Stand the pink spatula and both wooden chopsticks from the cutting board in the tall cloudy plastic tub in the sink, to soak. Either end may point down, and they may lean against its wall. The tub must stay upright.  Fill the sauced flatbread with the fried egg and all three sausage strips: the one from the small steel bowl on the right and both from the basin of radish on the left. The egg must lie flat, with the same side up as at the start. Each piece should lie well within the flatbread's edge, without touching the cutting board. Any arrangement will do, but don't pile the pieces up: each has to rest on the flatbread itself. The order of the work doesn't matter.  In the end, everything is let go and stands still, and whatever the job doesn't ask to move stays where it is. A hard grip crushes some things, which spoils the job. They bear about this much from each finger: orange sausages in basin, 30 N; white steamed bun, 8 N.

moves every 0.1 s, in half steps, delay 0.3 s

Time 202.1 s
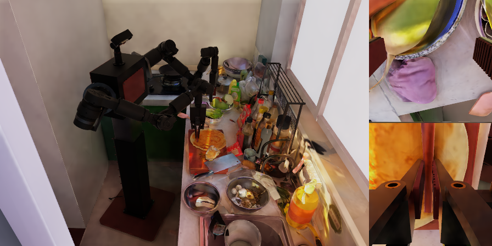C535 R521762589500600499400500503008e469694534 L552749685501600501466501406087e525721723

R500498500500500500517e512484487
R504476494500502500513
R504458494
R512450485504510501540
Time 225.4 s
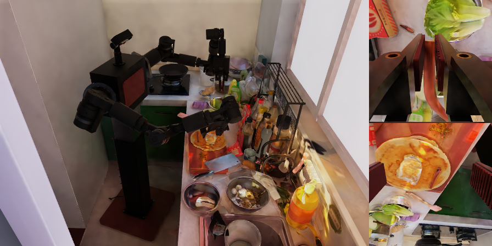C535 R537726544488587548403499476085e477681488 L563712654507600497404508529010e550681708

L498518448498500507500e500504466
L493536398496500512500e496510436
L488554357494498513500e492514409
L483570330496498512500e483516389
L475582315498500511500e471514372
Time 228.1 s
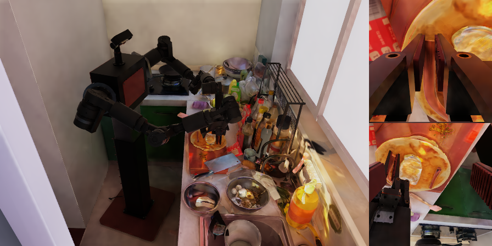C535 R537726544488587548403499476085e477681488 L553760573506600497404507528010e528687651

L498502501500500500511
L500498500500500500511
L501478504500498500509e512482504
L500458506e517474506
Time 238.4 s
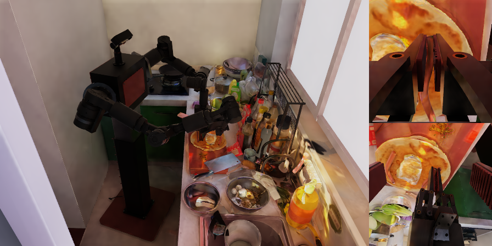C535 R537726544488587548403500476085e477681488 L526755574500600500400500510007e531682651

hold
L500512500
L503524501
L503528501
L503526501
L500522500
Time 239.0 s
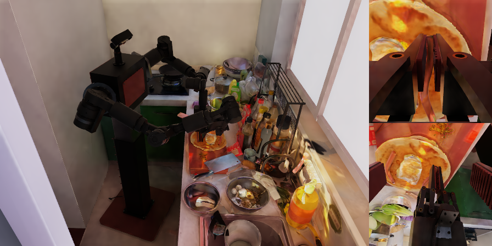C535 R537726544488587548403500476085e477681488 L526757573500600499400500510007e530682651

L500520500
L500512500
L498508501
L500502500500500500512
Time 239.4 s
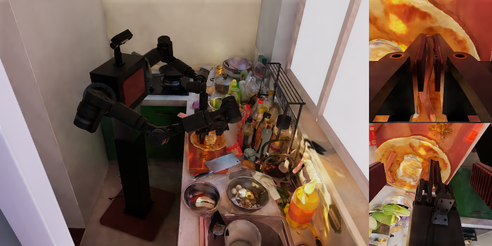C535 R537726544488587548403500476085e477681488 L527761573500600499400500509007e530684652

L500498500500500500512
L499478503500498500509
L498458507
L496444525501488502540
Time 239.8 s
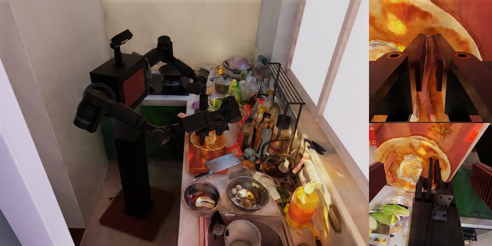C535 R537726544488587548403500476085e477681488 L527762573500600499400500509016e531684652

L492438541503480503540
L491440557505476502540
L489442568507472502539
L488444572508472504526
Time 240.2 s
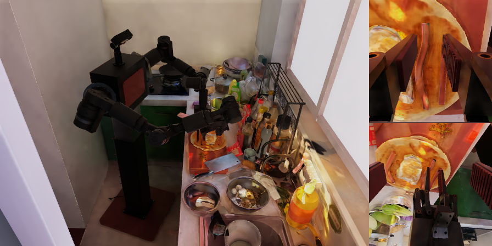C535 R537726544488587548403500476085e477681488 L525752579499600501400499501047e533682654

L488444572508470504515
L489444570508470504500
L490442572508472504500
L489444568505472502500
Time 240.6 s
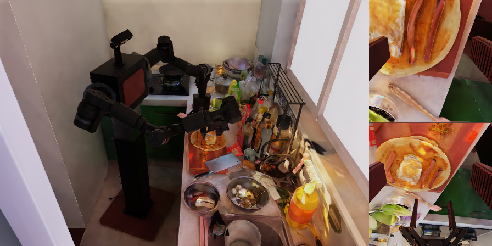C535 R537726544488587548403500476085e477681488 L522740594496600506403497477085e537680660

L490448565505474502500
L492462548505482502500
L496476529503488501500
L498488513
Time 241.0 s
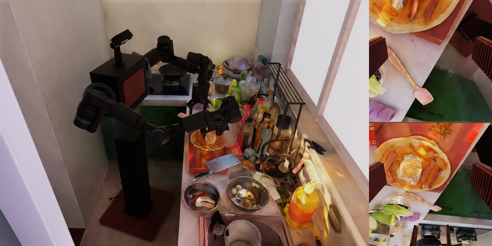C535 R537726544488587548403500476085e477681488 L520729608491599510410497456085e541678665

L499498504
hold
hold
hold
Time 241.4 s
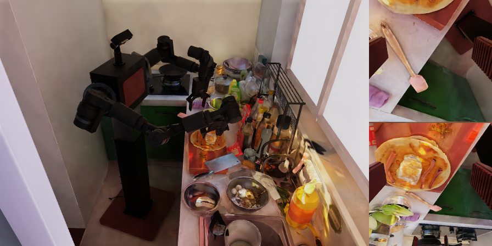C535 R537726544488587548403500476085e477681488 L519725612490599511413497451085e542677667

L498506511501498502500e501510508
L490522544504490505500e505536532
L484542585505482507500e507566561
L479556616507476508500e504588588
L475560637509470507500e496596606
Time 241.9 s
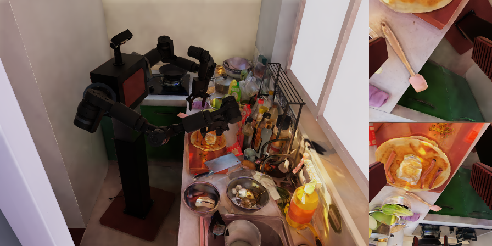C535 R537726544488587548403500476085e477681488 L519726614489599511414496449085e543680670

L476556643508468504500e486590614
L477548634507470502500e479576612
L481536611508476499500e478554591
L487520571506484498500e484532557
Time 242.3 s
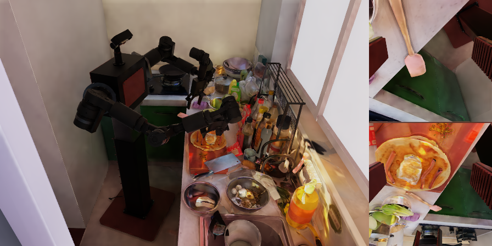C535 R537726544488587548403500476085e477681488 L514737638483598513427496432085e543695686

L493510528e492514524
L498504507
hold
hold
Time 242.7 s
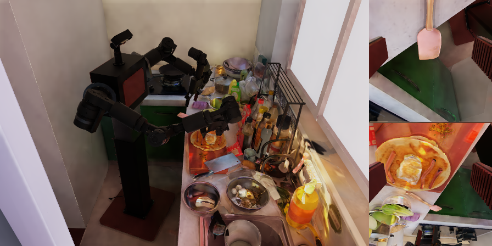C535 R537726544488587548403500476085e477681488 L511743657481597515438500422085e539706702

hold
L500508500500502500492
L500518500500502500492
L498522501500500500484
L497522503500500500484e501496527
L499522503500502500484e503492526
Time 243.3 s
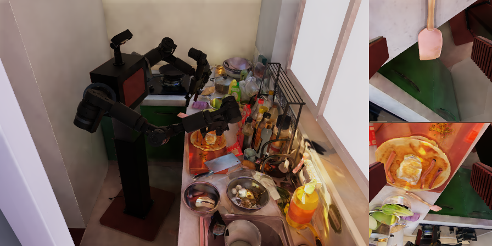C535 R537726544488587548403500476085e477681488 L511744658481597515438500422081e539706703

L501522502500500500484
L499522503500500500484
L497522503500502500484
L499524503500500500484
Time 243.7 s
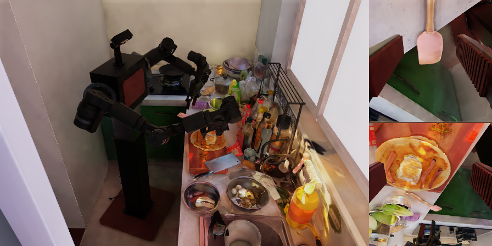C535 R537726544488587548403500476085e477681488 L511749658481597514437500422055e538707707

L500526500501500502490
L500526500
L499526503
L499526503
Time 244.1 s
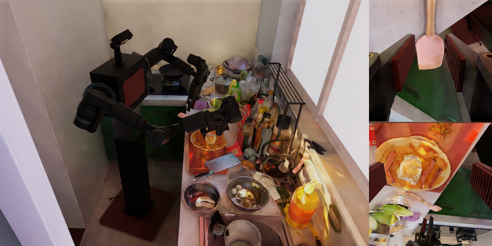C535 R537726544488587548403500476085e477681488 L511754658481597514437499423026e537709710

L498526501
L498518501
L498514501
L500516500
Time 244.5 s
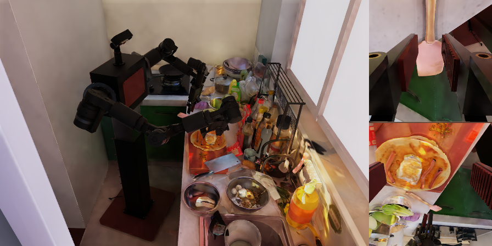C535 R537726544488587548403500476085e477681488 L511759658481597514437499423026e535711712

L500518500e486516503
L500516500e486518503
L498516501
L498514501
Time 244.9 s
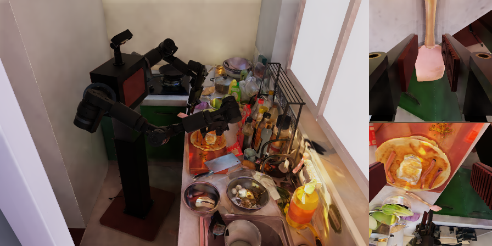C535 R537726544488587548403500476085e477681488 L511762658481597514437499422026e534712713

L498512501
L500508500
L500506500
L500508500
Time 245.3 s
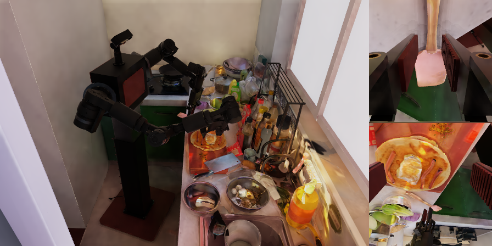C535 R537726544488587548403500476085e477681488 L511765658481597515437500422026e532714714

L500510500
L500508500
L498506501e489512500
L500506500e489514498
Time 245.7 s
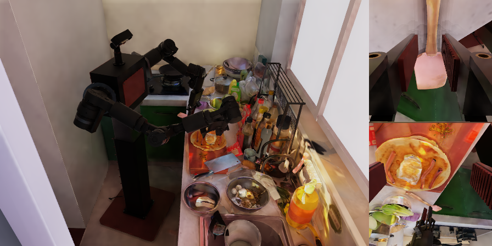C535 R537726544488587548403500476085e477681488 L511767658481597515437499422026e531715715

L498506501
L500506500
L500504500
L500504500
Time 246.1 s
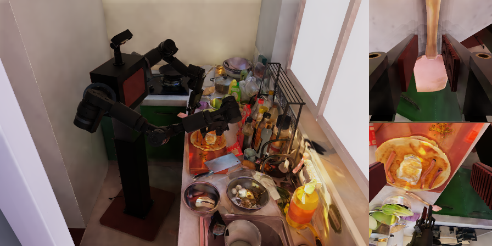C535 R537726544488587548403500476085e477681488 L511768658481597515437500422026e530716715

L500506500
L500506500
L500504500
L498504501
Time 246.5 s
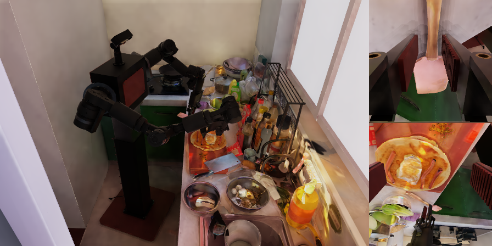C535 R537726544488587548403500476085e477681488 L511769658481597515437500422026e530717715

L498504501e490512497
L500504500e490512497
L499506498
L500504500
